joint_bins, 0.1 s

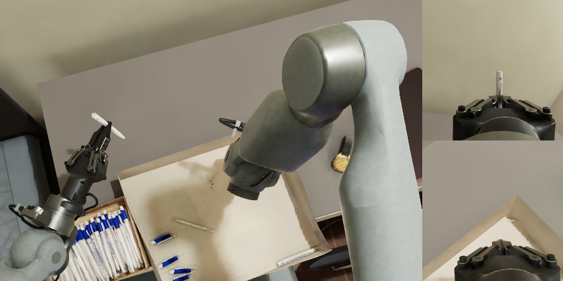R joints 44 81 -137 108 -151 32 10, 411 -215 60, 31 -18 -93, -60 -80 -4, 3. L joints 24 -35 54 -94 -85 -30 8, 519 79 213, 76 -65 -4, -55 -67 50, 9. Camera 152 -24 1248, 25 -8 -96, -32 -95 0

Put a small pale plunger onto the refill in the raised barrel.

137 121 134 132 137 125 132 0 128 128 128 128 128 128 128 0
